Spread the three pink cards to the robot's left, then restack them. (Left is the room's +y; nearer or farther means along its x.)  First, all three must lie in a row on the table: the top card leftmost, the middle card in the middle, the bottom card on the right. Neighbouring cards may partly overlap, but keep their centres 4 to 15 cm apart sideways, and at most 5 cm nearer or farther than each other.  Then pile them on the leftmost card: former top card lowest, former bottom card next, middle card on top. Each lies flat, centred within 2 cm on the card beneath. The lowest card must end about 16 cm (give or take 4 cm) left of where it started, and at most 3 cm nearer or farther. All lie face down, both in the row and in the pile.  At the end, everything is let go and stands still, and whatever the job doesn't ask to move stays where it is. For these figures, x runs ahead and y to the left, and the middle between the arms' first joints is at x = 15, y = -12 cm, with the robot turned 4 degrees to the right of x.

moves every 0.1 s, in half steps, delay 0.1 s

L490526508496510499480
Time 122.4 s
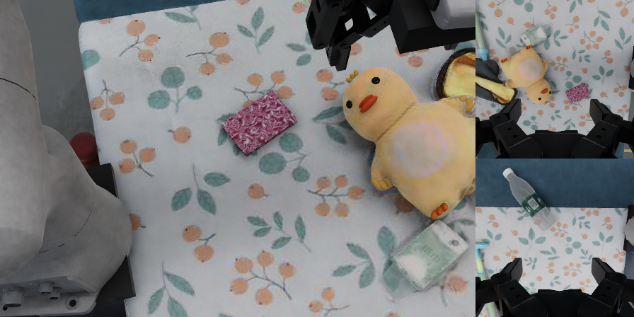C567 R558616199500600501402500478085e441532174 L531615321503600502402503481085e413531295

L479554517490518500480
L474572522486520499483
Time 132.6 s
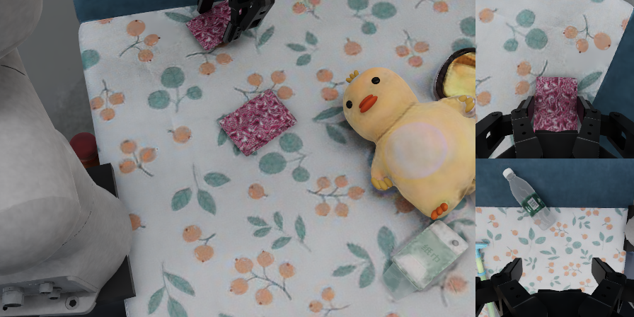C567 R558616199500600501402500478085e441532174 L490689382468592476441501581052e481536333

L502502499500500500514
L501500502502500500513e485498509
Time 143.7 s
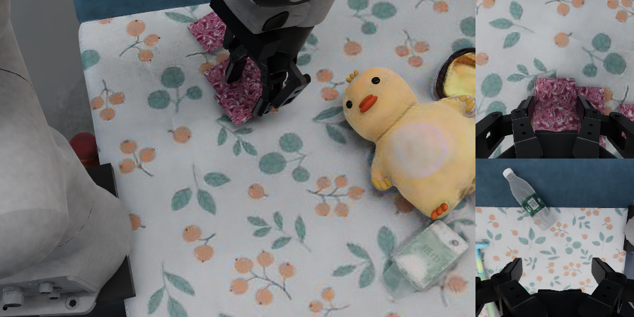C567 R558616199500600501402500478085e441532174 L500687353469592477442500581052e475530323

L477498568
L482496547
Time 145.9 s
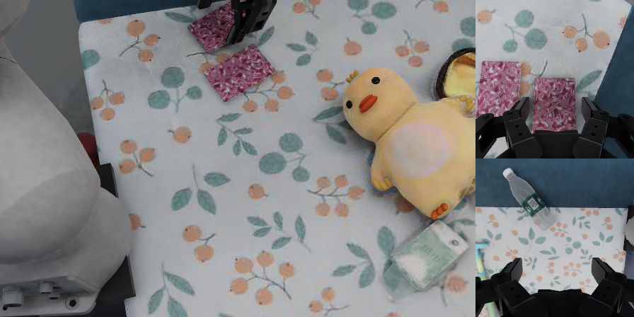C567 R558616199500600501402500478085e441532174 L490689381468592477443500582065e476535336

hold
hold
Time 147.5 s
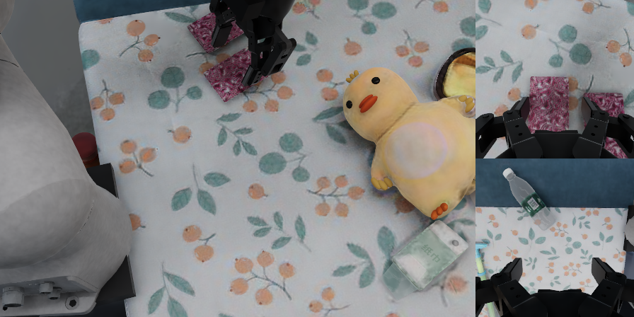C567 R558616199500600501402500478085e441532174 L496688364467592477443500582065e474532329

L505506487
L504508493
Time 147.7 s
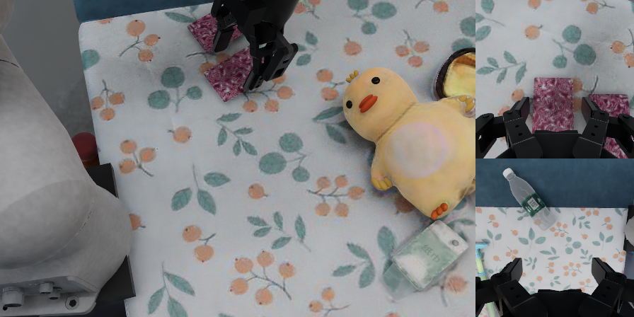C567 R558616199500600501402500478085e441532174 L496688362468592477443500582065e474532328

L500514498
L500514498
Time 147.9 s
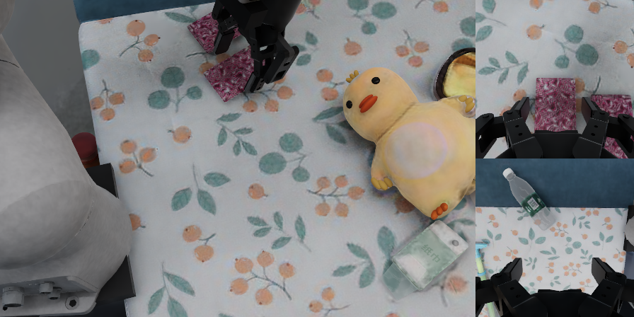C567 R558616199500600501402500478085e441532174 L496689362468592477443500582065e475532329

L502510500
hold
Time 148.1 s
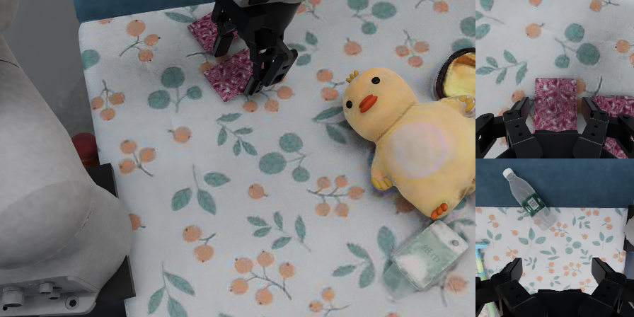C567 R558616199500600501402500478085e441532174 L496690362468592477443500582065e476533329

hold
hold
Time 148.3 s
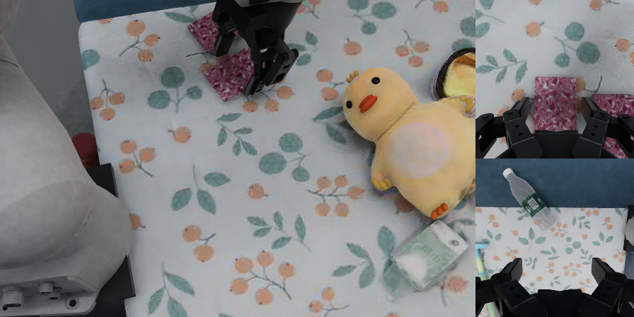C567 R558616199500600501402500478085e441532174 L496690362468592477443500582065e476533329

hold
L500502498500502500475
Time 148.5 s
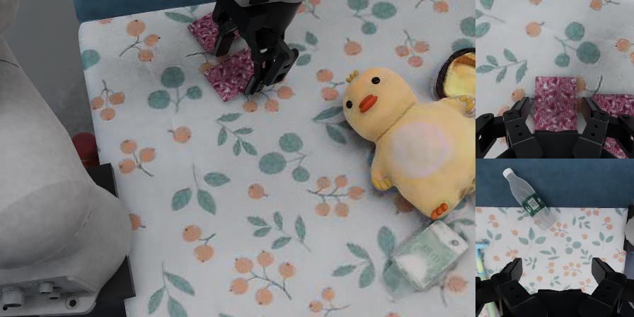C567 R558616199500600501402500478085e441532174 L496690362468592477443500582065e476533329

L500502500500502500475
L500500500500500500478
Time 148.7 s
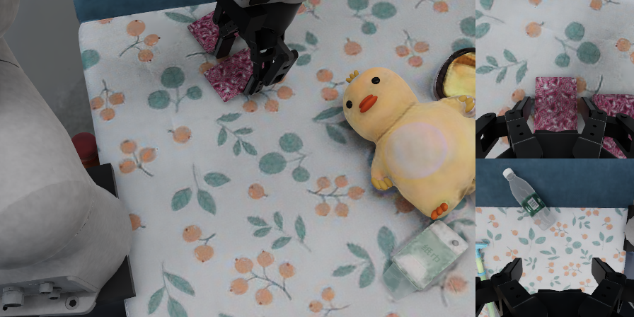C567 R558616199500600501402500478085e441532174 L496690362468592477443500582057e476533329

L500502500500500500487
L500502500500500500488
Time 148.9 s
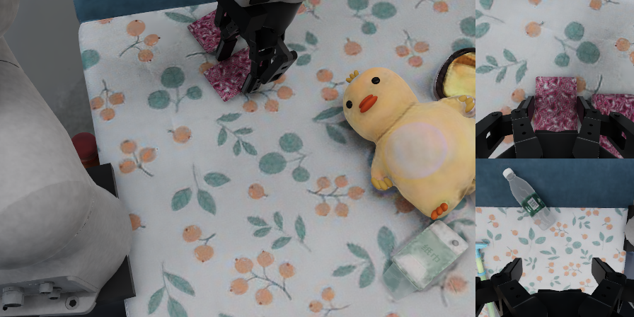C567 R558616199500600501402500478085e441532174 L496690362468592477443500582052e475533329

L498502500500500500488
L498488501
L497476503
L490476532
L482486557
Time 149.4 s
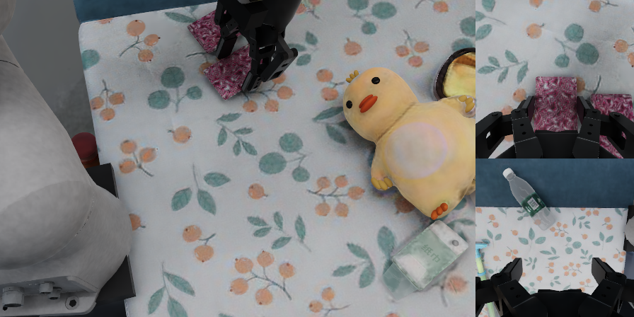C567 R558616199500600501402500478085e441532174 L496688363468592477443501582052e474532329

L476498564
L486498540
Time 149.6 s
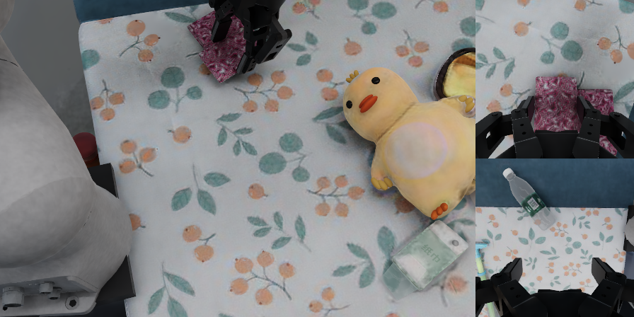C567 R558616199500600501402500478085e441532174 L494687369468592477443501582052e474532330

L493496527
L491496529
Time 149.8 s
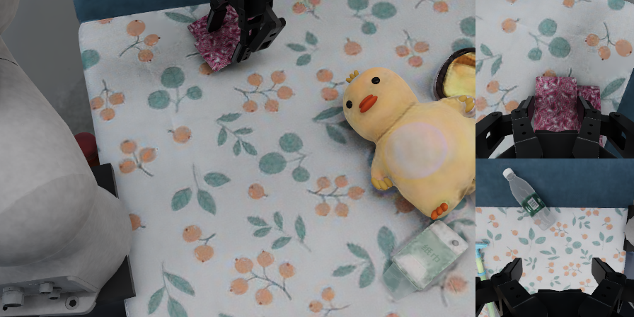C567 R558616199500600501402500478085e441532174 L493687373468592477443501582052e474533332

L488500532
L489498526
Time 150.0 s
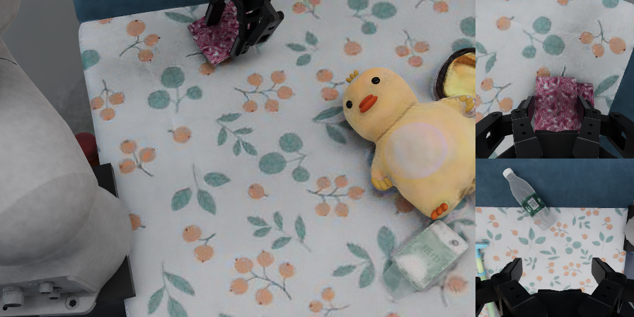C567 R558616199500600501402500478085e441532174 L492687376468592477443501582052e474534333

L495498519
L494496517
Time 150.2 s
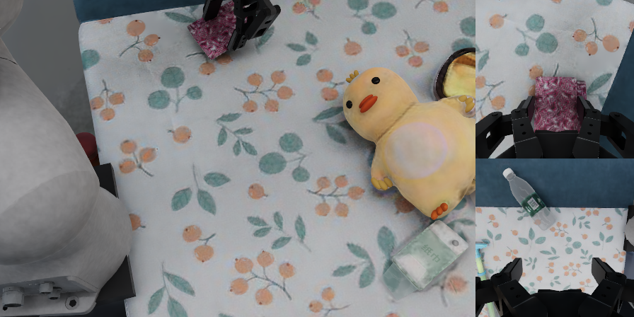C567 R558616199500600501402500478085e441532174 L491688378468592477443501582052e475534334

L494498517
L494498517
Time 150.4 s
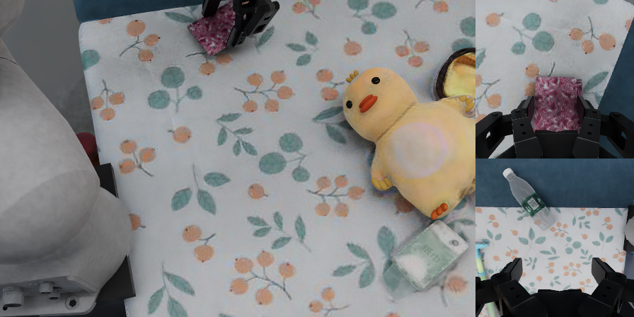C567 R558616199500600501402500478085e441532174 L491688379468592477443501582052e475534334

L495496513e489500512
L496498507e487500511
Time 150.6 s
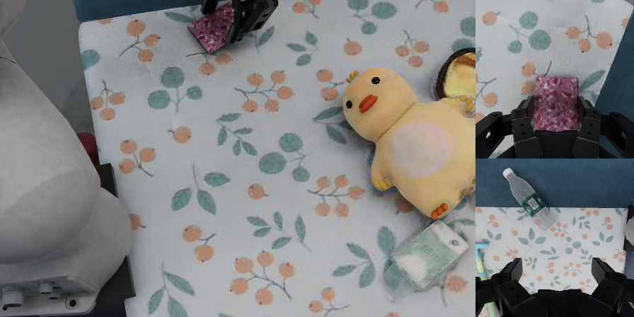C567 R558616199500600501402500478085e441532174 L491688381468592477443501582052e475535335

L497500503
L500500502500502500514
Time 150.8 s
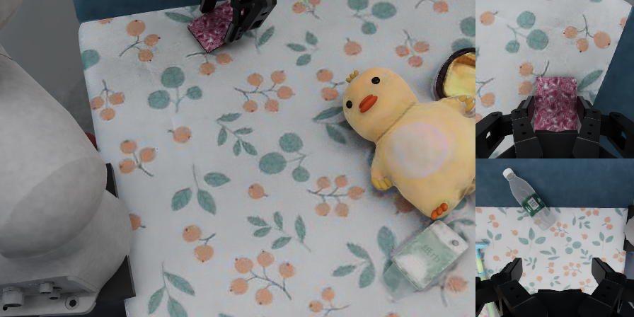C567 R558616199500600501402500478085e441532174 L490688381468592477443501582052e474535337

L500498502502502500513
L499496504502500500513
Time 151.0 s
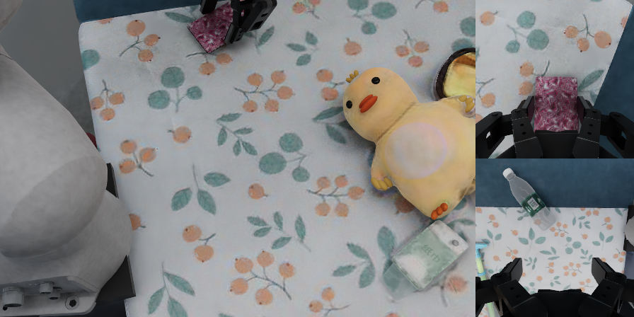C567 R558616199500600501402500478085e441532174 L491688381468592477444501583056e474535337

L497496503501500502505
L498496501
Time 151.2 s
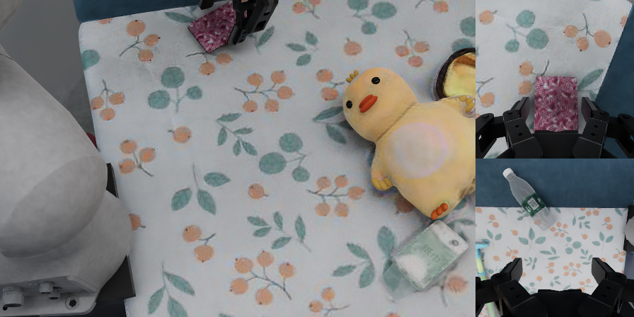C567 R558616199500600501402500478085e441532174 L491689381468592477444501583065e474535337

L498496501
L500496502
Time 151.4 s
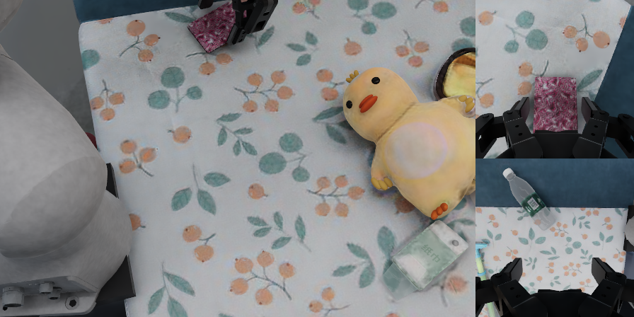C567 R558616199500600501402500478085e441532174 L490688381468592478444500583065e474535337

hold
hold
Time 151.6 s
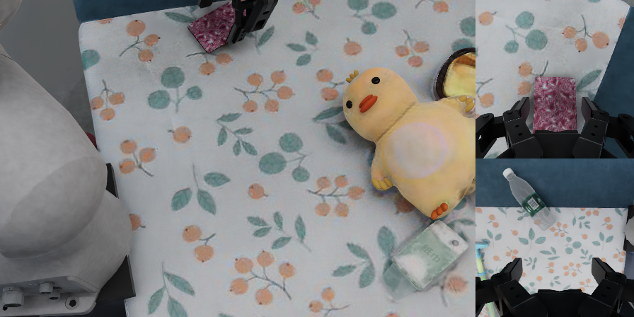C567 R558616199500600501402500478085e441532174 L490688381467592478444500583065e474535336

hold
L500486500
L500472500
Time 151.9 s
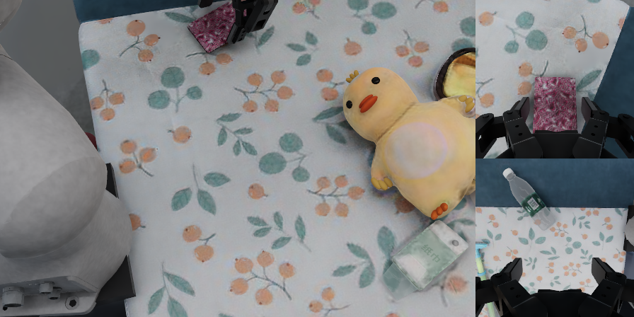C567 R558616199500600501402500478085e441532174 L490688381467592478444500583065e473535336

L500434500500500500520
L499410498500500500520
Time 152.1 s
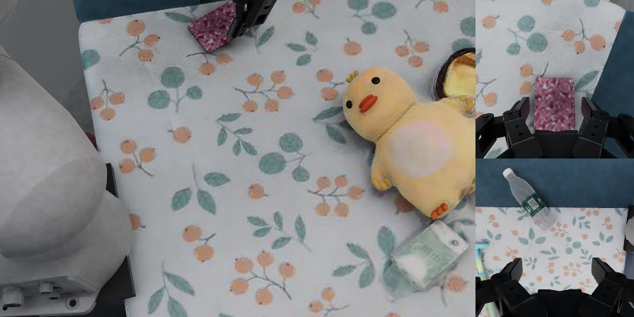C567 R558616199500600501402500478085e441532174 L490684382467592478444500583066e471533334

L497404497498500500517
L497416497498500500508
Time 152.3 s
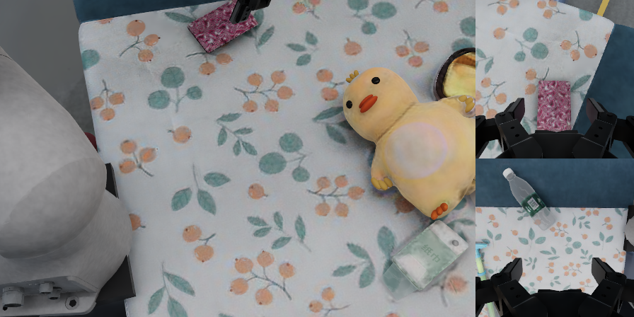C567 R558616199500600501402500478085e441532174 L490673382467592478444500583081e466529328

L499462498
L502492499
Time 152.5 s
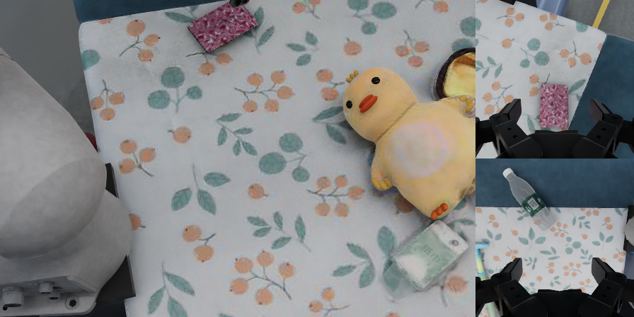C567 R558616199500600501402500478085e441532174 L490666381467592477443500582085e462527323

L500508498
L502504500
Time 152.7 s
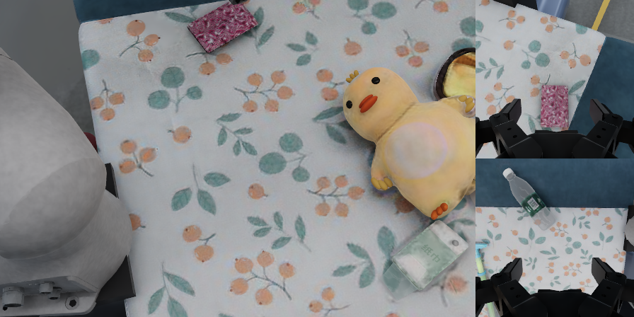C567 R558616199500600501402500478085e441532174 L490665381467592477444500583085e461527323

hold
hold
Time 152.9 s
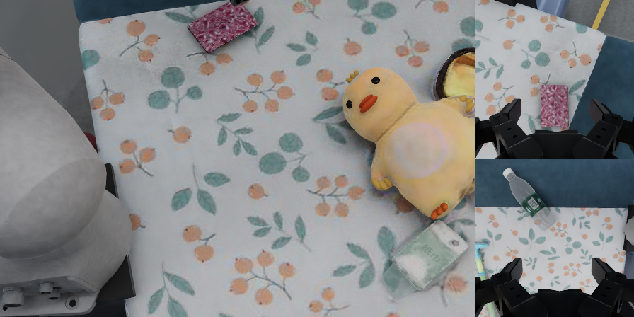C567 R558616199500600501402500478085e441532174 L490665381467592477444500583085e461527323

hold
hold
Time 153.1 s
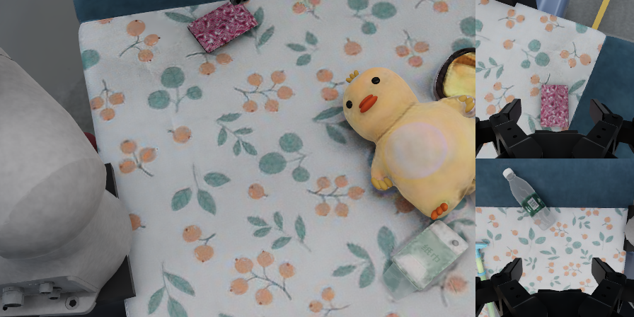C567 R558616199500600501402500478085e441532174 L490665381467592477444500583085e461527323

hold
hold
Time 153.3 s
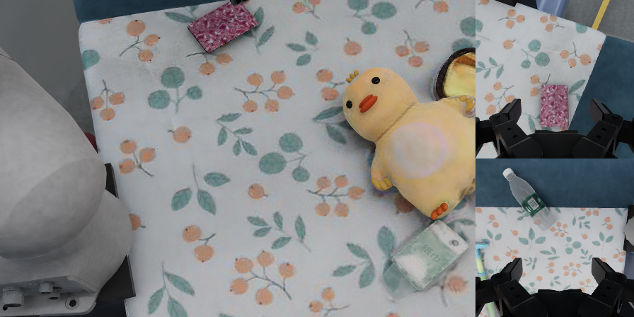C567 R558616199500600501402500478085e441532174 L490665381467592477444500583085e461527323

hold
hold
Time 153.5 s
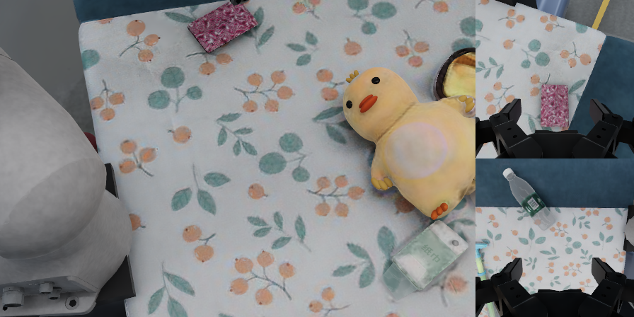C567 R558616199500600501402500478085e441532174 L490665381467592477444500583085e461527323

hold
hold
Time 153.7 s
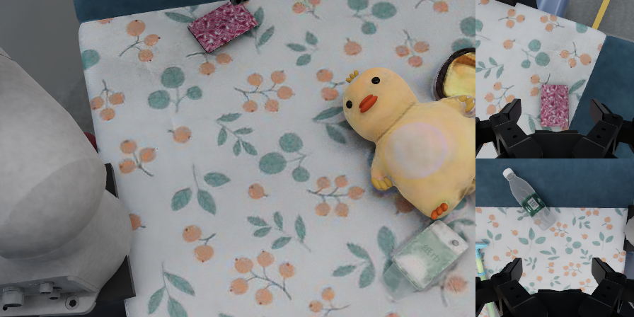C567 R558616199500600501402500478085e441532174 L490665381467592477444500583085e461527323

hold
hold
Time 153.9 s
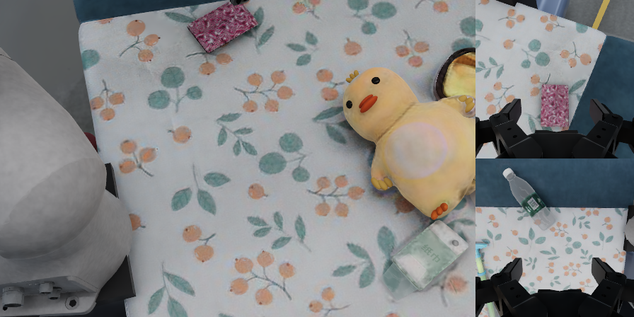C567 R558616199500600501402500478085e441532174 L490665381467592477444500583085e461527323

done
